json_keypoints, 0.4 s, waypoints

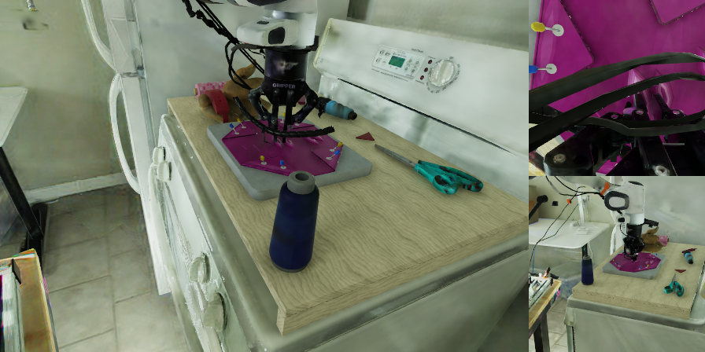R 579 52 100, -1 0 -100, 76 -65 -1, 14. Camera 217 -372 348, 52 67 -53, 81 -59 5
{"arm": {"points": [580.9, 52.1, 220.3, 566.6, 63.0, 100.5, 592.2, 40.9, 100.2]}}

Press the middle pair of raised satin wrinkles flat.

{"arm": {"points": [586.9, 51.2, 199.7, 574.6, 62.2, 79.7, 600.1, 40.5, 79.7]}}
